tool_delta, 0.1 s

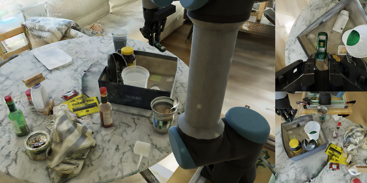R 70 478 949, 10 99 10, -73 14 -67, 24. Camera 715, 0 62 78, 100 0 0

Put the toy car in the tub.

R495518505504493510476
